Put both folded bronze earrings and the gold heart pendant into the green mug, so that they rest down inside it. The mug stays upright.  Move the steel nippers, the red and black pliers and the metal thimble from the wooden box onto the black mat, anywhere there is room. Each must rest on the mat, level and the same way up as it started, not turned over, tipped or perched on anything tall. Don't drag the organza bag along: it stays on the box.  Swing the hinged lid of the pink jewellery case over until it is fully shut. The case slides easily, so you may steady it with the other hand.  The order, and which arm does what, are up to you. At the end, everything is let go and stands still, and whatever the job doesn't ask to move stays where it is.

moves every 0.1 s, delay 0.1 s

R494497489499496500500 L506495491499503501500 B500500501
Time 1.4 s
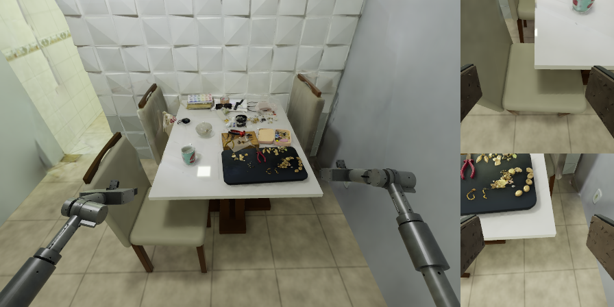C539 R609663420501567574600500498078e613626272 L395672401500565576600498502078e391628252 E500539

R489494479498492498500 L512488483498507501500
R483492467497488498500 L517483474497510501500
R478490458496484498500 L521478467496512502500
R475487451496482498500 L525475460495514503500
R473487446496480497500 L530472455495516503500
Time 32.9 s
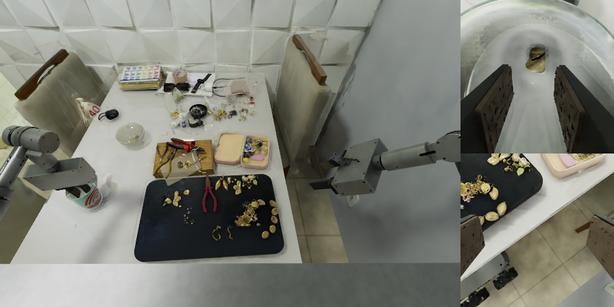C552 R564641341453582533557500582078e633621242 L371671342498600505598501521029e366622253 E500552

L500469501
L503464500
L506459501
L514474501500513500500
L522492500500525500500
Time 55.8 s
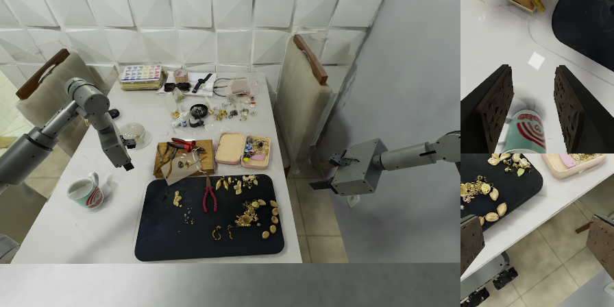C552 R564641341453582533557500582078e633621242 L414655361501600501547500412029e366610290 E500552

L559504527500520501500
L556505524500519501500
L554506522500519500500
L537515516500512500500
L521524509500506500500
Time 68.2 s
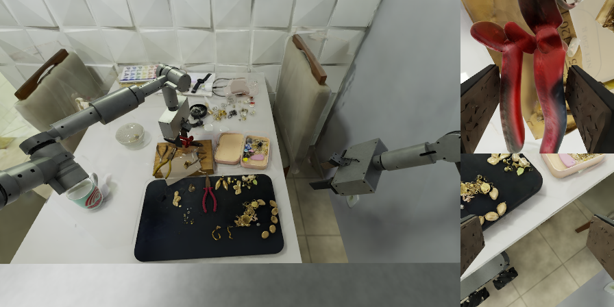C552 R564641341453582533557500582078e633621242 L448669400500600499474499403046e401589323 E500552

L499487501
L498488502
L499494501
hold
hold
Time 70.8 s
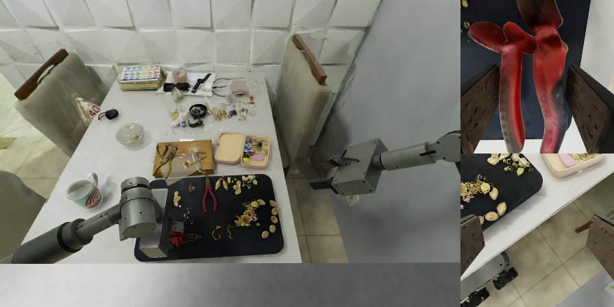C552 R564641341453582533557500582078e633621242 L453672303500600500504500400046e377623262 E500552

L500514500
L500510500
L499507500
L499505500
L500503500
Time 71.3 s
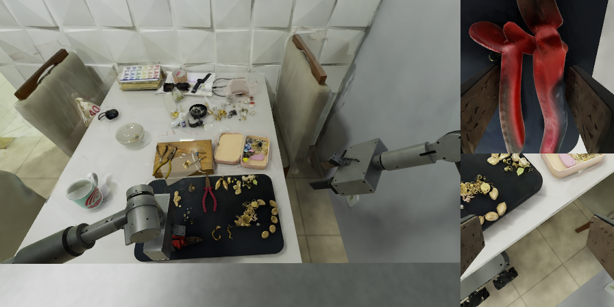C552 R564641341453582533557500582078e633621242 L452678303500600500504500400046e376623260 E500552

hold
hold
hold
L500500499500500500514
L500500500500500500514
L500501500500500500505
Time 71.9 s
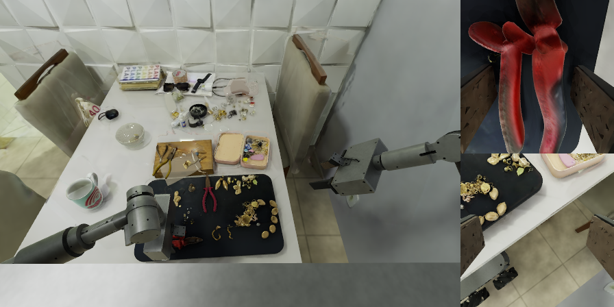C552 R564641341453582533557500582078e633621242 L453679303500600500504500400057e376623260 E500552

hold
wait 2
L500488500
L500477500
L499466501
L500456504
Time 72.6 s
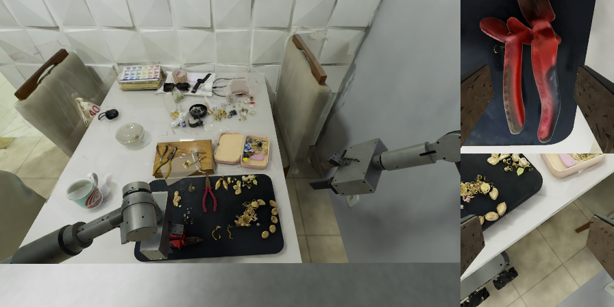C552 R564641341453582533557500582078e633621242 L452672303499600500504500400060e377623262 E500552

L496467523500490500500
L491481540500480500500
L488490550500476500500
L487496555500474500500
L487498556501474499500
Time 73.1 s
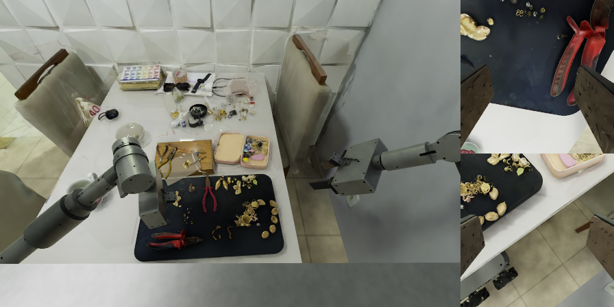C552 R564641341453582533557500582078e633621242 L447660321499600500534500406060e385623270 E500552

L486498557501474500500
L486497557500473500500
L487496558500473499500
L487497558501474500500
L486497557501474500500
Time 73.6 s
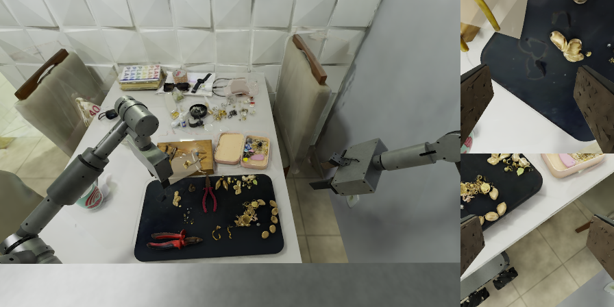C552 R564641341453582533557500582078e633621242 L439659350499600499576500435060e391620284 E500552

L486496557500474500500
L487496557501474500500
L487496558501474500500
L486496558500474500500
L487497554501475500500
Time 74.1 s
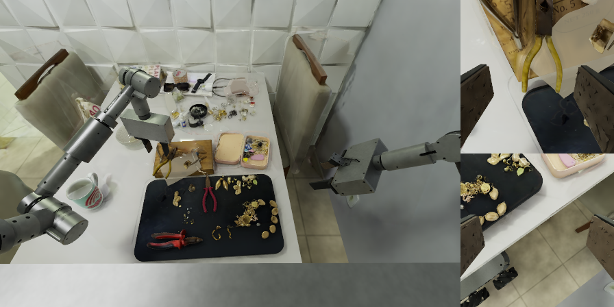C552 R564641341453582533557500582078e633621242 L431659380499600499598500480060e396611302 E500552

L489500549501477500500
L493512531500486500500
L497520516501495500500
L498520506
L499515501
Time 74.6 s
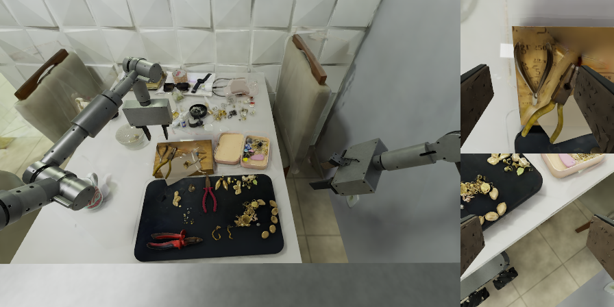C552 R564641341453582533557500582078e633621242 L426664398499600500600501509060e399602314 E500552

L500511500
L500508500
L500504500
hold
hold
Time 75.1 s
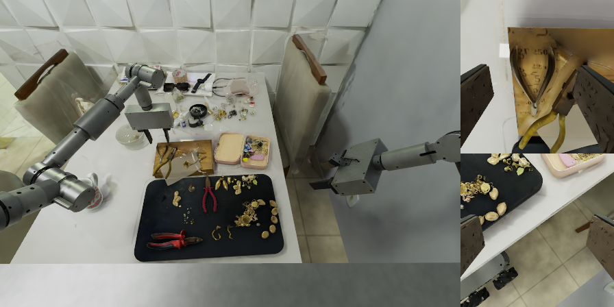C552 R564641341453582533557500582078e633621242 L426668399500600500600500509060e399602313 E500552

hold
L499512499
L498524497
L499523497
L500518499
L500513500
L500509500
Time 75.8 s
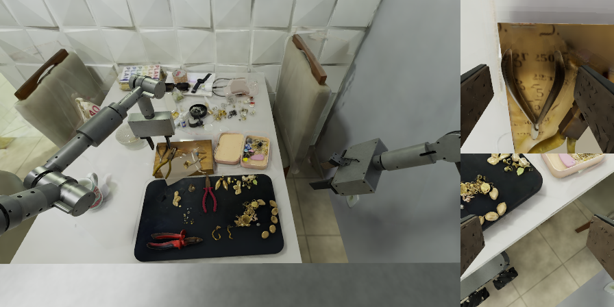C552 R564641341453582533557500582078e633621242 L426677398500600500600500509060e399604312 E500552

L500506500
L500505500
L499503500
hold
hold
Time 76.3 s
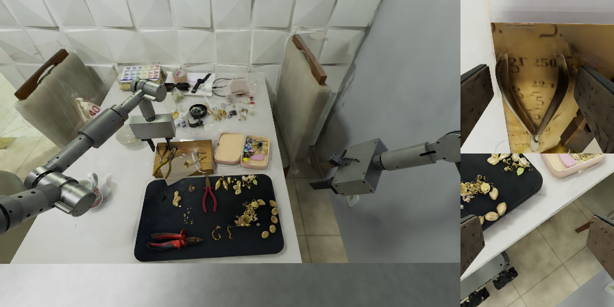C552 R564641341453582533557500582078e633621242 L426680398500600500600500509060e400604311 E500552

hold
L500500500500500500495
L500501500500500500495
L500501500500500500490
L500500500500500500490
L500500500500500500490
L500501500500500500490
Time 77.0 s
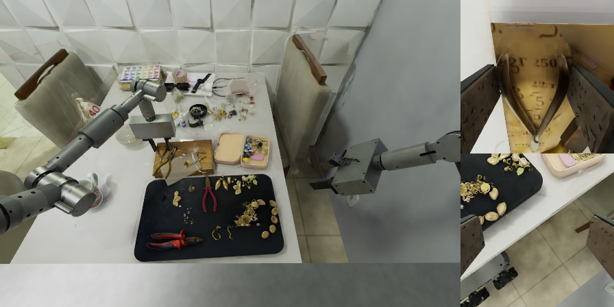C552 R564641341453582533557500582078e633621242 L426680398500600500600500509049e400604311 E500552

L501501500500500500490
L500500500500500500495
L500500500500500500495
L500495500500500500495
L500488500500500500505
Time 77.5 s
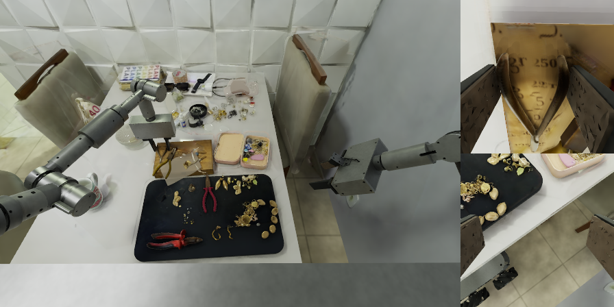C552 R564641341453582533557500582078e633621242 L426679398500600500600500509049e400604311 E500552

L500486501
L500487501
L500488501
L500488500
L500487500
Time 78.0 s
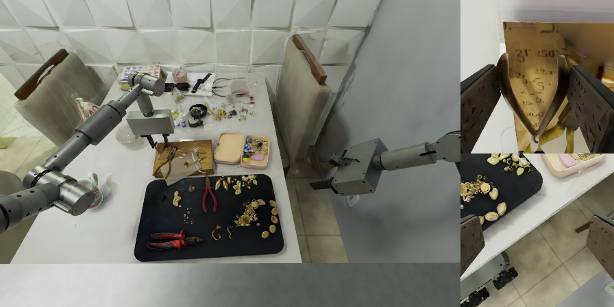C552 R564641341453582533557500582078e633621242 L425673398499600500600501508049e399603312 E500552

L500486500
L500486500
L500491500
L500497501
hold
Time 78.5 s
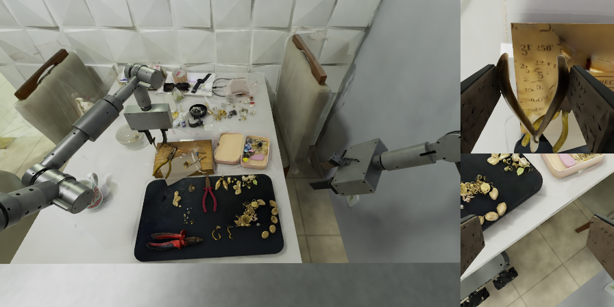C552 R564641341453582533557500582078e633621242 L425667398499600500600501508049e398603312 E500552

hold
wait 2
L502499487
L503497475
L505499461
L506501450
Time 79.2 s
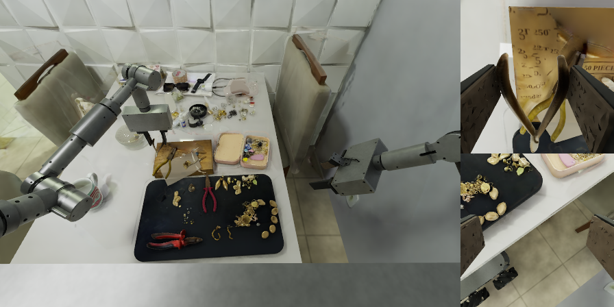C552 R564641341453582533557500582078e633621242 L427665391499600501600500509049e398607307 E500552

L507504442
L508505437499501500500
L508506434
L508506435499502500500
L507510440
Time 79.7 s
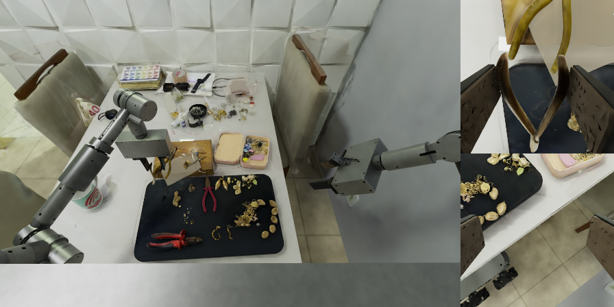C552 R564641341453582533557500582078e633621242 L431665360499600501600500507049e397621284 E500552

L507514444e503515447
L504523464e501509461
L502531483
L499526494
L499519497
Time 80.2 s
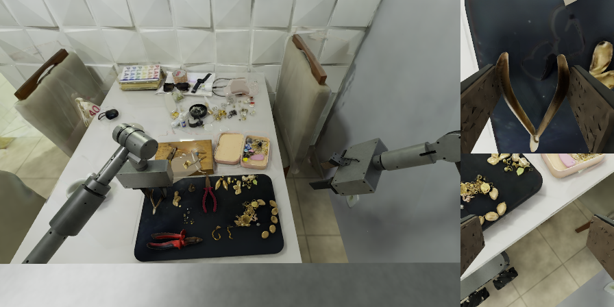C552 R564641341453582533557500582078e633621242 L434675341499600500600501506049e397627264 E500552

L500513499
L500510500
L500507500
L500505500
L500503500
